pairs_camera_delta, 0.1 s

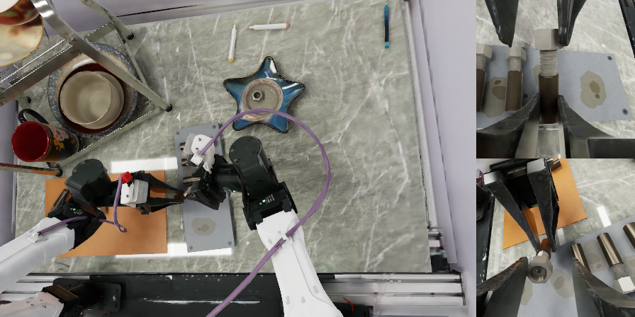R -103 57 604, -93 1 37, 17 -87 45, 52. L -143 91 656, 99 1 12, 2 95 -31, 21. Camera 707, -14 -10 -98

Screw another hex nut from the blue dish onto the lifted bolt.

R: position x=+6 y=+20 z=+10 rotation rx=-4.2 ry=+14.5 rz=-7.6 grip=+1 | L: position x=-1 y=+1 z=+2 rotation rx=-0.5 ry=-0.4 rz=+0.0 grip=-21
